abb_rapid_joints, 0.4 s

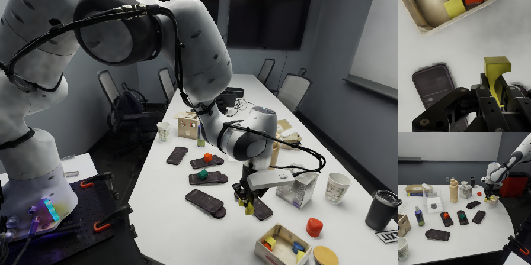R joints -51 48 26 -108 -38 148 -69, 556 -246 117, 0 0 -100, -94 35 0, 15. Camera 83 -608 653, 52 74 -43, 83 -56 3
MoveAbsJ [-51.0,47.7,26.3,-108.3,-38.3,147.5,-69.4], vmax, fine, tool0;
g_MoveTo 15.4;

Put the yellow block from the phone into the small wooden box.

MoveAbsJ [-56.3,53.3,28.6,-98.7,-38.8,142.1,-91.9], vmax, fine, tool0;
g_MoveTo 0.1;
